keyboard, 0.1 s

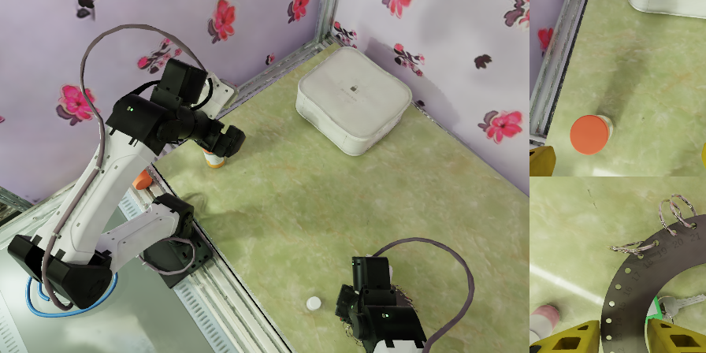R 190 762 48, 10 98 18, 93 -3 -38, 28. L -101 617 395, 34 82 46, 81 0 -59, 89. Camera 837, 0 91 41, 100 0 0

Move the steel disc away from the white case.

R> d14 f5 s19 e3 x4 L> x1
